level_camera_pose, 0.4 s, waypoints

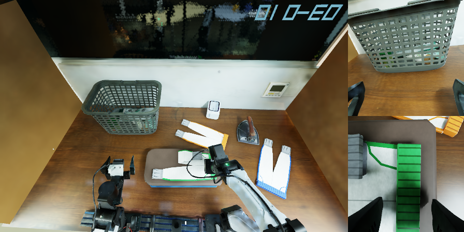R 192 770 305, 2 91 42, 100 0 -5, 59. L -271 683 309, -8 6 100, 99 15 7, 106. Camera 862, -1 76 65, 100 2 0
R548692326502591542600500495059 L432671327492506600599515507106

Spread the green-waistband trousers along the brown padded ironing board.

R548693326502591541600500496000
